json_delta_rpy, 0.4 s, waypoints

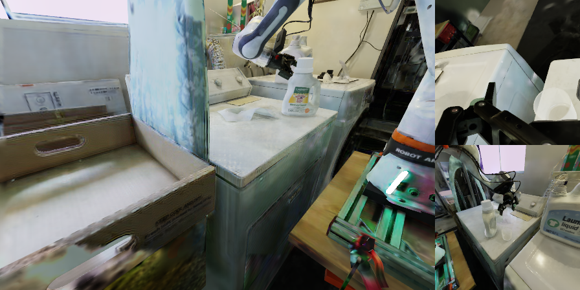R 450 -252 166, -70 -61 -37, -41 77 -49, 88. Camera 49 639 247, 66 -59 -46, -67 -74 -1

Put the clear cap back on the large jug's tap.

{"arm": {"position": {"x": -3.2, "y": -16.2, "z": -97.7}, "rotation": {"roll": 24.2, "pitch": 18.9, "yaw": -1.5}}}
